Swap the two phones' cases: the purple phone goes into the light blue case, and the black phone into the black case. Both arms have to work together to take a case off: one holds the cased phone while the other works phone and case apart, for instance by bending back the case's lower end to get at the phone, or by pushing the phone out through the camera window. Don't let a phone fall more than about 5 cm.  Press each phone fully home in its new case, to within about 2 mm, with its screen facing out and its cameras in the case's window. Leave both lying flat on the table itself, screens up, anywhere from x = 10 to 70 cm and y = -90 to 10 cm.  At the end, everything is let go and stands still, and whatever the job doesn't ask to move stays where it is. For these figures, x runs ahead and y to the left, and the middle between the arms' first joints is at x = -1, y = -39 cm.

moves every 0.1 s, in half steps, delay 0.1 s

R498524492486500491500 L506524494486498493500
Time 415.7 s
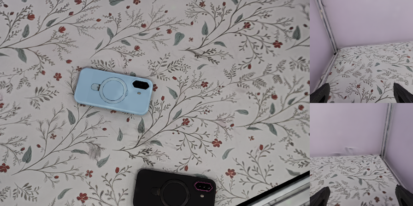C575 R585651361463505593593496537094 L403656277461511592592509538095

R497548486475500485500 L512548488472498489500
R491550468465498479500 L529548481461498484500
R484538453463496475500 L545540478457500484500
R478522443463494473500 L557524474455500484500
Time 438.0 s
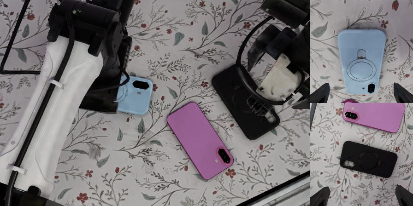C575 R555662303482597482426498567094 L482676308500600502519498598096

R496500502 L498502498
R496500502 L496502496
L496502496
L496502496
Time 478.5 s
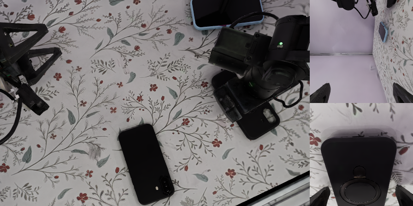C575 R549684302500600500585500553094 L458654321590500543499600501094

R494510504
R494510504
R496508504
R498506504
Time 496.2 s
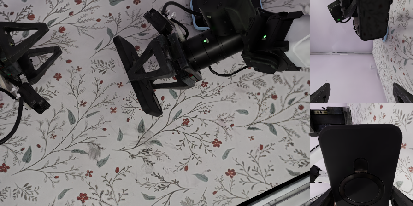C575 R496659306410529467527596510075 L461654322590500544499600501094

R499420536491484566490 L598498514
R501434532496486556490 L594498510
R503446530500488546490 L586498507500498500500
R503450522505490536490 L562496504
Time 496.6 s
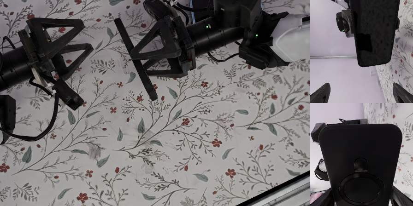C575 R495660312407510464511599499075 L476655324590500543499600501094

R499452516509492530490 L546494502500498500500
R498442510513492529490 L524494503
R494434508515494527490 L512494502
R494434508517494527490 L506492500
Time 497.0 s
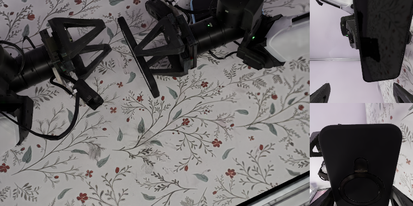C575 R496662313408507462509600496075 L481655324590501543499600500094

R494438508517496525490 L506492500
R494438508517496525490 L506492498
R494440508517496525490 L506492498
R494442510515496523490 L506492498
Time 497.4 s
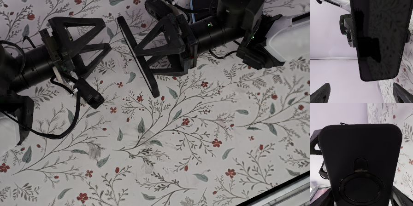C575 R496660313408505461506600497075 L482655324590501544499600500094

R496454508513498519490 L504492498
R500472504508498512490 L500492498
R502488500504500504490 L500492498
R500494498 L498492498
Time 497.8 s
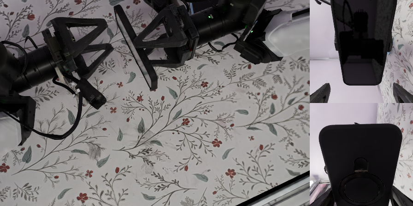C575 R495655314408499460498600503075 L482656324590501544499600500094

L498490500
L498490500
L500492500
L500496500
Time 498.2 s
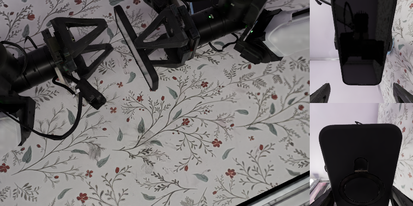C575 R495655314409499460498600503075 L482655324590501544499600500094

hold
hold
hold
hold
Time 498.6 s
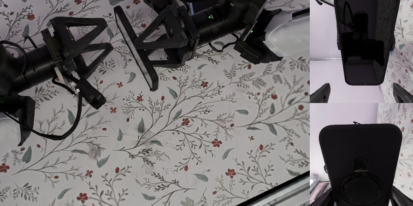C575 R495655314409500460499600502075 L482654324590501544499600500094

R500496500
R500494500
R502492500
R502494500
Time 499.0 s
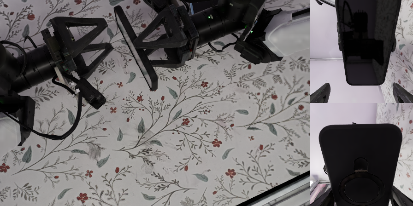C575 R495655314408500460499600502075 L482654324590501544499600500094

R502496498
hold
hold
hold
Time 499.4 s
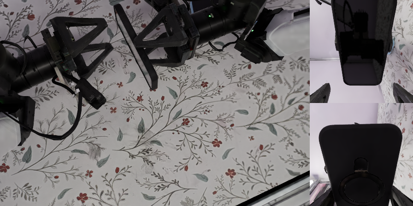C575 R495655314408500460498600503075 L482654324590501544499600500094

hold
L502500502
L506500502
L516502503502498500500
L528502503
L538502501
L540502502
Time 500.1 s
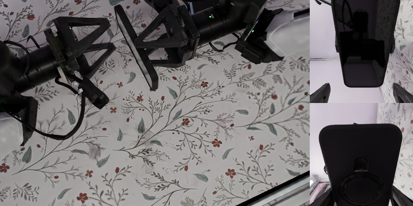C575 R495655314408500460499600503075 L484654324590501544499600500094

L536502499
L532502501500498498500
L524502501
L518502501
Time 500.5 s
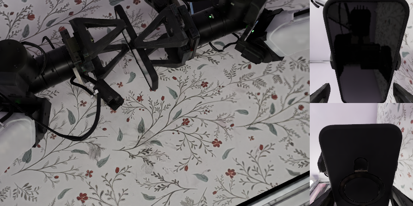C575 R495655314408500460499600503075 L491654323590501543499600501094

L510502500
L504504500
L502504500
L502504500
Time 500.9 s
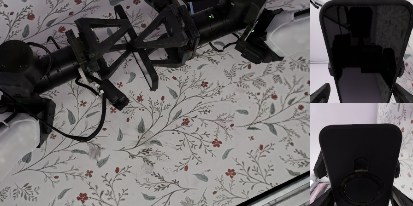C575 R495655314408500460499600503075 L492654324590500543499600501094

L502504500
L502504500
L502506498
L502506498
L500506500
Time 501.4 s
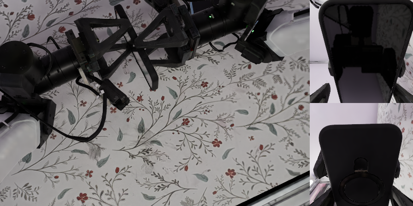C575 R495655314408500460498600503075 L492654323590500544499600502094

L500506500
L500504502
L500506502
L500506502
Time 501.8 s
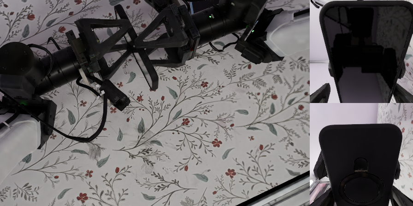C575 R495655314408500460498600503075 L492654323590500544500600501094

L500506502500502502460
L500506502500502502460
L500502500500502500460
R500506500 L500500500502502500460
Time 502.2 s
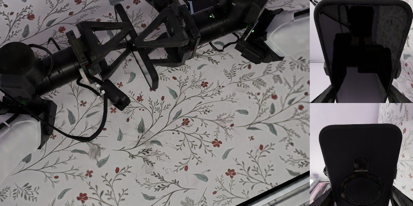C575 R495654314408499460497600504075 L492655324590500544500600500075

R500506500 L500500502502500500460
R500504500 L500500502502500500460
R500506500
R500504500
R500504500
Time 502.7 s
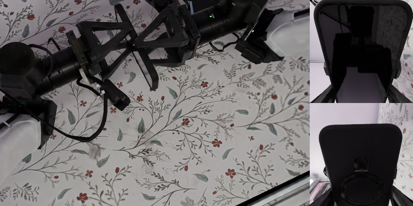C575 R495654314408499460497600504075 L492655324590500544500600500075

R500504500
hold
hold
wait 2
R500502500498500500521
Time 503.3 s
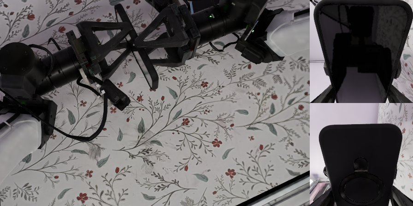C575 R495654314408499461498600504075 L492655324590500544500600500075

R500502500498500500521
R500502500498500500520
L500492500
L500484500
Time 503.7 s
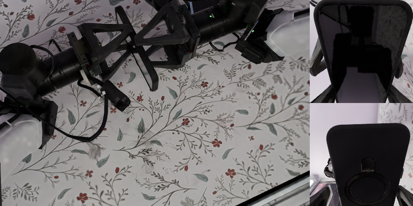C575 R496654314408499461498600503094 L492657324590501544499600499075

L500482500
L500484500
R514504503502496500500 L496486498502502500490
R530504505502494500500 L494488496
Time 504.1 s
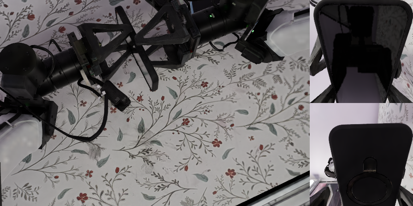C575 R496654314408499461498600503094 L492657324590501544499600499075

R553518514504494494500 L474502499484488503490
R573530527505496486500 L452518502468476505490
R573526529511498480500 L430536491444456508490
R563520522515496475500 L409548482426438511490
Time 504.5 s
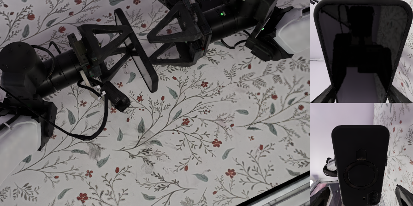C575 R504658319408504462503600503094 L490660323587508549498599488075

R548514506521492471500 L403554466413428515490
R542518496521490467500 L410554452409424516490
R540526490521488463500 L416558441405424516490
R540526494524488461500 L419562431405424516490
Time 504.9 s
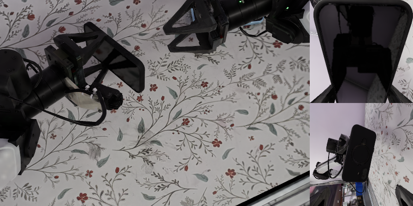C575 R510658321409519462515598514094 L477663318565536567500588452075

R544522504528490459500 L423566425405426514490
R550520506530492455500 L431566417405428514490
R562522506536492445500 L437558418407430512490
R570524507540490438500 L439538426413430513490
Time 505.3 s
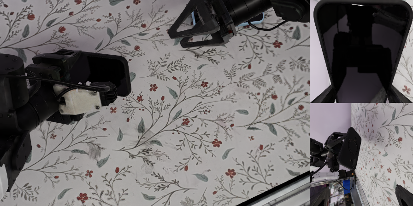C575 R514659323416541465532590529094 L467671308538569561515561422075

R584522513549488426500 L441516432421432513490
R595520520555488418500 L443508430423432515490
R605512522562486410500 L447512426421434515490
R613506524566486406500 L449524422417434515490
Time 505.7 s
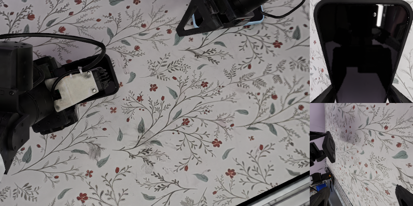C575 R523659330434573480556565551094 L459668302516588545537537415075

R607498518566484406500 L449538416413434515490
R602494514566484408500 L449540410411434517490
R584490507553484424500 L454534438425442513490
R568488505542486438500 L459528470442448512490
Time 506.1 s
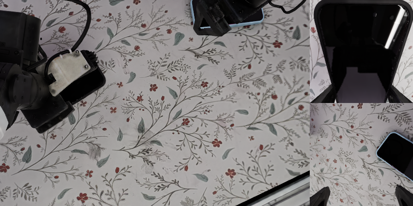C575 R532657333467594505569521569094 L454670298502599517560512421075

R548492502526490457500 L466540497464462507490
R534496497515492471500 L472554511478472505490
R524500495507494480500 L474568491480480503490
R518502491501496484500 L479574477480486503490
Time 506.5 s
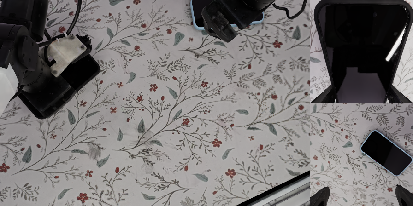C575 R536656334479597516569503572094 L452675303499600507570506428075

R512502488498496488500 L483566471482492503490
R510502488498494490500 L485562467484494503490
R508502488498494490500 L485558467484494503490
R508502488498494492500 L485556465484494503490
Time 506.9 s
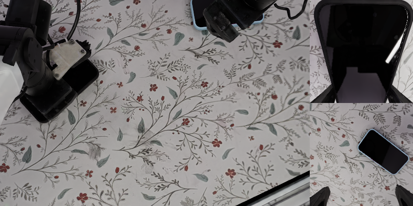C575 R537656334481597517569501572094 L452680301498600504571504429075

R506502488496496492500 L487546467484496501490
R504504492498498494500 L487540467484496501490
R504504496 L487532471484496501490
R502508498 L487532471486496503490
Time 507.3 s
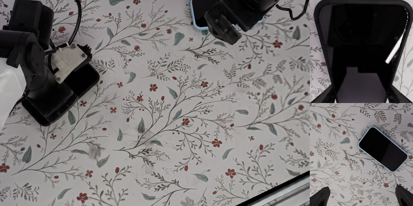C575 R537655333483597516568500573094 L452683301498600504571504430075

R502508500 L485530465482496503520
R500508500 L486526459480496503520
R498508502 L488510453478496501519
R498506502 L490496448476496501500
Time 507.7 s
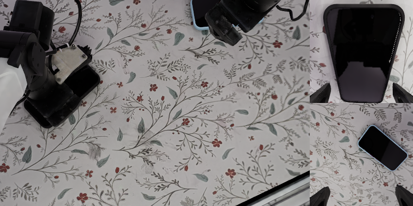C575 R538655333484597516568499573095 L452683300498600503571503430094

L496462460484500493500
L501430478497502486500
L495388482515502477500
L487354475527504469500
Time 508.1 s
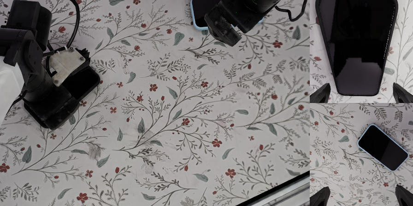C575 R538656333485598515568499573095 L451679299501600501572500430094

L476352451527502473500
L471376435523500477500
L482438439509502484500
L496486452496504488500
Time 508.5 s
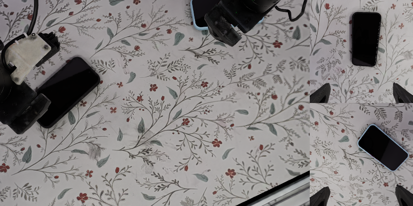C575 R538656333485598515568499573095 L445655293510598520574506433094

L505512472490506492500
L509520476488504494500
L507518478490504494500
L507518478490504494500
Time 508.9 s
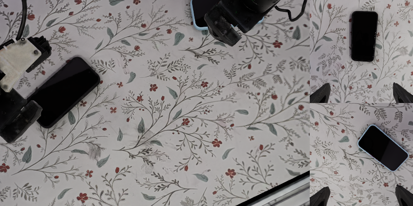C575 R538656333484598516568499573095 L445654292511597520573505432094

L507518478490504494500
L507518478490504496500
L505514482492502496500
L503508486494502498500
L500504492
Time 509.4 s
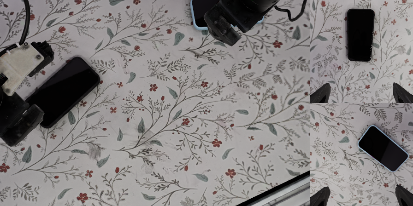C575 R537656333484597516568499573095 L446656291513598517573502431094

L500502494
L500500496
hold
hold
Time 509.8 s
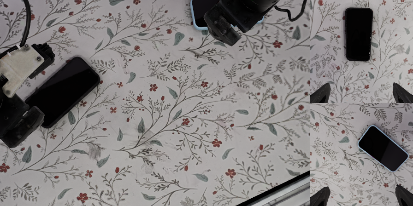C575 R537656333484597516568499573095 L446657290514598516572501431094

hold
hold
hold
hold
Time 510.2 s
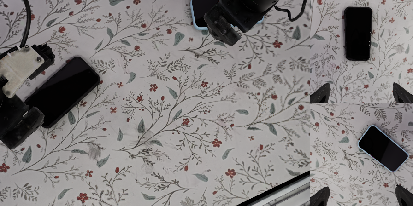C575 R537656333484597516568499573095 L446657290514598516572501431094

hold
hold
hold
hold
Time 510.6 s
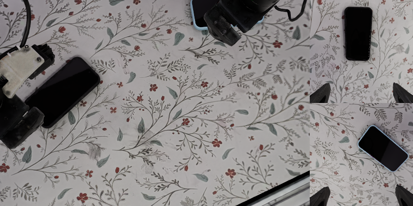C575 R537656333484597516568499573095 L446657290514598516572501431094

hold
hold
hold
hold
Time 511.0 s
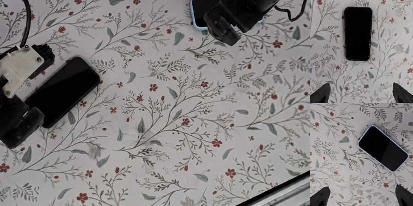C575 R537656333484597516568499573095 L446657290514598516572501431094

done
